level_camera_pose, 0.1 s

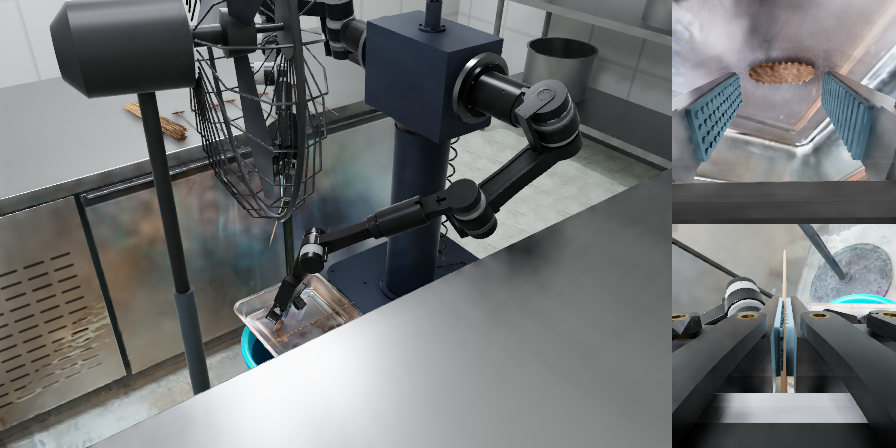R -126 781 1276, 5 61 -79, -66 61 44, 1. L -165 1170 1232, -33 93 16, -47 -2 -88, 54. Camera 1522, 0 56 83, 100 0 0
R468695569505561421434561544001 L459793558467593516453498412054

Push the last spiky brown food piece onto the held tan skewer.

R468695569505561421434561544000 L459793558467593516453498412056
